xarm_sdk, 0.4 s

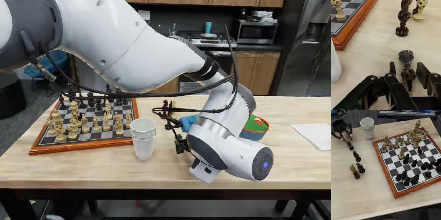R 506 -416 36, 71 53 -46, 59 -81 -4, 37. Camera -66 -458 481, 85 16 -49, 20 -98 3
arm.set_servo_cartesian([505.7, -416.1, 35.9, -175.6, -62.4, 32.1])
arm.set_gripper_position(358)

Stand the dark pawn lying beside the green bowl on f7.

arm.set_servo_cartesian([514.4, -419.1, 21.1, -179.7, -62.1, 35.3])
arm.set_gripper_position(360)
